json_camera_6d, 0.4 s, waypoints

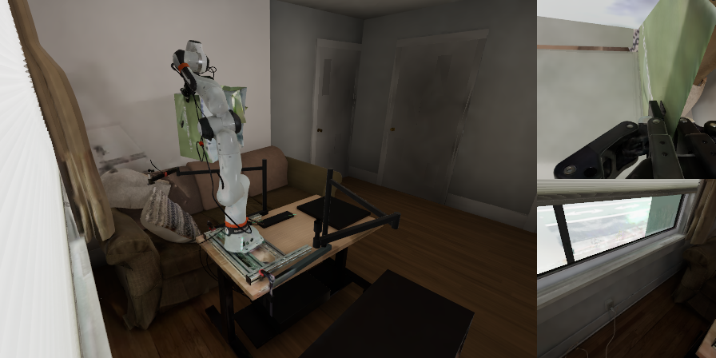R -496 -488 1618, -29 73 62, -50 44 -75, 6. Camera 1161, 0 -94 -35
{"arm": {"position": [-0.496, -0.488, 1.618], "rotation": [0.812, 0.533, -0.238, -0.504, 0.435, -0.746], "gripper": 0.006}}

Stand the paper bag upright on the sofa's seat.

{"arm": {"position": [-0.481, -0.474, 1.662], "rotation": [0.847, 0.500, -0.183, -0.415, 0.406, -0.814], "gripper": 0.000}}
